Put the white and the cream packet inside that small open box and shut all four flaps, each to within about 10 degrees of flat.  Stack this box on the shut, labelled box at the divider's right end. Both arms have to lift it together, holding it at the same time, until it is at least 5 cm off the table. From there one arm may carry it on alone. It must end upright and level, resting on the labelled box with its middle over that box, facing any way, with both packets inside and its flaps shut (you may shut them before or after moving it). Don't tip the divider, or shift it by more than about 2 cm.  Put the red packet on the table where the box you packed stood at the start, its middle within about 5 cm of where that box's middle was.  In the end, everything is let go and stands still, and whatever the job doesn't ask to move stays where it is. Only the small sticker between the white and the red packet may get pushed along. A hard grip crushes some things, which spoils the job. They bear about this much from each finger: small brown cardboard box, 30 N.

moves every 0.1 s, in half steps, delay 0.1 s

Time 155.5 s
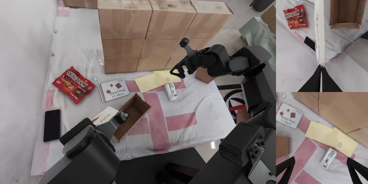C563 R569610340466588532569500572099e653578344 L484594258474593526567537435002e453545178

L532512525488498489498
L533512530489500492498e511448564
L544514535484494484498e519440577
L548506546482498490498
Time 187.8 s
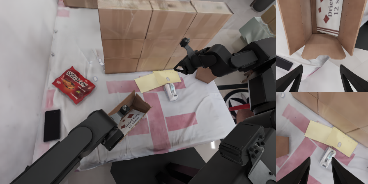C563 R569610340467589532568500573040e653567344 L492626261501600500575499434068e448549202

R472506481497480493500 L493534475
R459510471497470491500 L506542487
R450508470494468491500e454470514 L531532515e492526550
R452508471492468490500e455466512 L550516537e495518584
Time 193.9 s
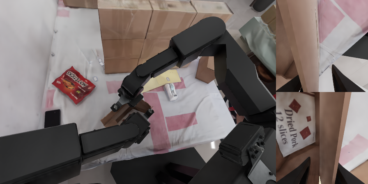C563 R514643303500600500426500567040e572556337 L520643266501600498573499432038e454561241

R503510500e504520508 L489506509502494501500e492516487
R501506496 L489504509502494501500e492514487
L490504508503494500500
L485500511504494501500
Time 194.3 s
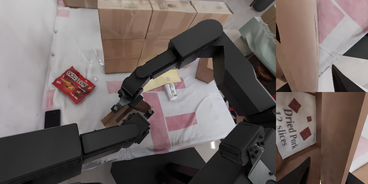C563 R514644302500600500426501567040e572558338 L520644266500600498573498431038e454563241

L486500510502494501500
L489500509502494501500
R502502504 L495500507
R501500506
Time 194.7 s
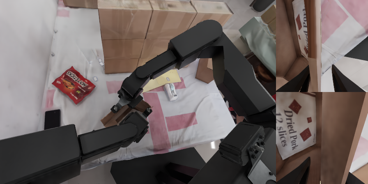C563 R514644302500600499425501567040e572559338 L518644267500600499574499433038e453563240

R501500506
hold
hold
hold
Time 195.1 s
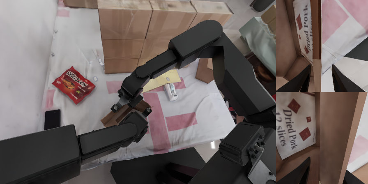C563 R514644302500600499426500567040e573559338 L518644267500600499575499434038e453564240

hold
R500500500500500500465 L500500500500500500466
R500500500500500500465 L500500500500500500466
R500500500500500500480 L500500500500500500480
hold
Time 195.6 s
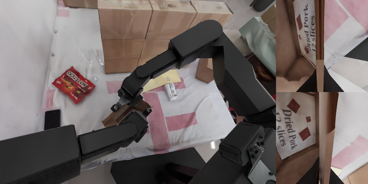C563 R514645302500600499426501567002e573559338 L518644268500600499575500434002e453564240

hold
hold
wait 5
R501498498500500500496 L498500499500500500496
hold
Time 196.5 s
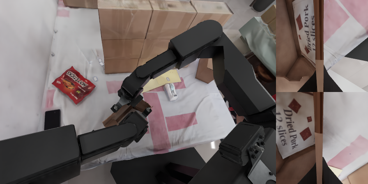C563 R514645302500600499426500567002e573559338 L518644268500600499575500434002e453564240

hold
R501500498500500500505 L498500499500500500505
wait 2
R500492500 L500492500
R500484500 L500484500
R500460500 L500460500
R498436503 L499440502
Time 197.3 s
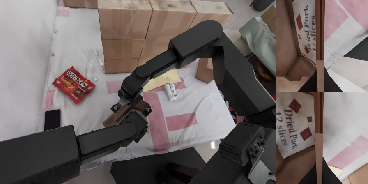C563 R514643302501600499426502567002e573558338 L518643267501600498575498434002e453563239

R497422505 L499426504
R499424502 L500426503
R499438502 L500440500
R497450500 L499454502e511442488
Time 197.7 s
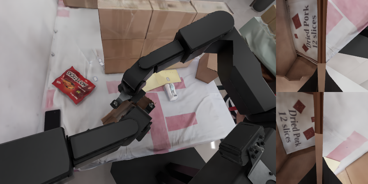C563 R514631302501600499426501568002e576550338 L518630268500600498575499434002e453554235

R498474499e502470490 L501474498e511454495
R497488500e499478492 L497488500502502504500
L504498501
hold
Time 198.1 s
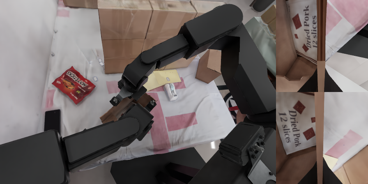C563 R514625303499600499426500567002e577545337 L517625268501600500575499434002e454548233

hold
hold
hold
hold
hold
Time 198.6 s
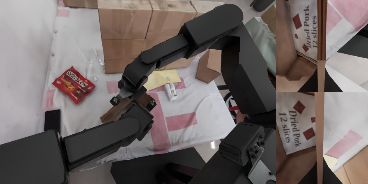C563 R514625303499600499426500568002e577545337 L517625268501600500575499434002e454548233

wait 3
L503500500500502500537
L503500500500502500537
L501500498500502500525
L501500498500502500506
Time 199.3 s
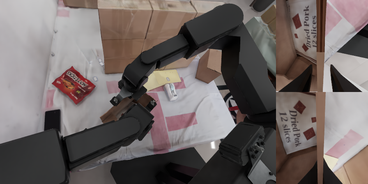C563 R514626303500600499426500568002e577545337 L518625268501600500575499434035e454548233

hold
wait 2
L500486500
L500472500
L498446503
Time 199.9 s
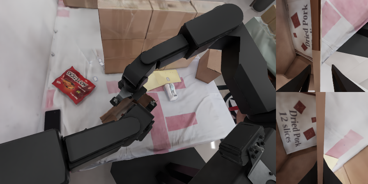C563 R514626303500600499426500568002e577545336 L518624267500600498575498434038e454546233

Re494484491 L498428506e514432466
Re495482489 L495430511507498500500e518428464
R510496507503502500500 L479432505507496505500
R518500505500506500500 L476436488
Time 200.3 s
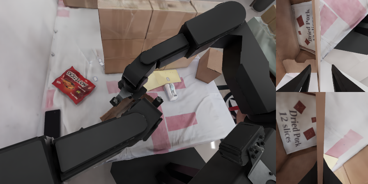C563 R514626303500600500426500568002e576543335 L519612266499600498573499432038e457535227

R521500505 L473440496508492499500
R545496516497514500500 L453458497511488498500e496474407
R563494525499524502500 L436476487507488497500e493486398
R581494527499524502500 L424494508507478497500
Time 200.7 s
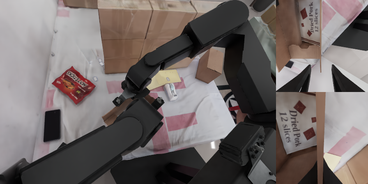C563 R519625303500600501431499573002e580542337 L514603262499600499573500431038e457531216

R584496520497522500500 L432512535509474494500
R585496515496522499500 L440524544506476495500
R582496519497524500500 L450522536505480496500e495510494
R579496519499524502500 L458516529503482495500e496506495
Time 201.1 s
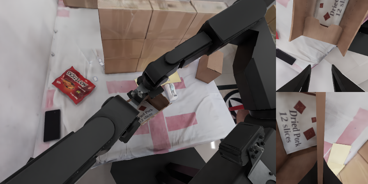C563 R533624307499600501444499583002e594540342 L503606267501600504580502440038e455533207

R582494516497522500500e588508520 L460510528503484500500
R561496511497516500500e569512517 L470504525506488499500
R555498509495516504500 L471510524504490498500
R562498509496520502500 L467516526504486498500
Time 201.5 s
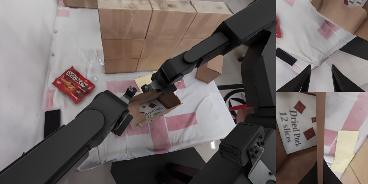C563 R547623311500600501457499590002e609540345 L498608271501600506583503444038e454533208

R579498516497524500500 L462518527504484498500
R560496512499518502500 L469512520502488497500
R558498511499518502500e575512501 L469510520502488497500
R567498513499522502500e589518499 L466514525504486498500
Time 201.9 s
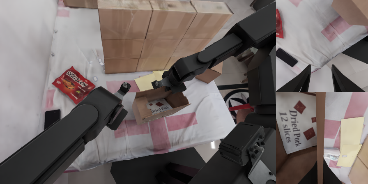C563 R559623313500600501469499595002e622541345 L495610275501600508586503449038e454535209

R576498517497526505500 L462516527504486498500
R553498508497516505500 L469512520501488498500e488526499
R554498511498516503500 L468512521503488500500e488528499
R565496516500522503500 L469512527507488497500
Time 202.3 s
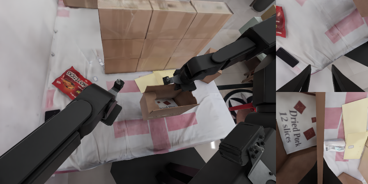C563 R571622315499600500483500599002e640544343 L491614279502600508588503453038e452538211

R578496521500528503500 L461512529507484497500
R554498511499518502500 L468508521504486498500
R552498510498518503500e580526473 L466510520503488500500
R563498515499522504500e597536463 L463512525506488499500
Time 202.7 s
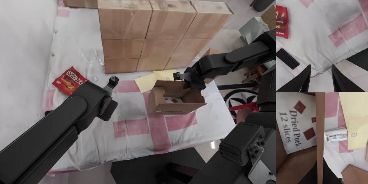C563 R584621319501600501497499600002e656547338 L487615283502599511591503458038e451541212

R573498517498528506500 L461516529504486498500
R550500508498518503500 L469512520503488500500
R548498509501518506500 L470510523503490500500e492524501
R561496514502522504500 L470512525503490500500e492526504
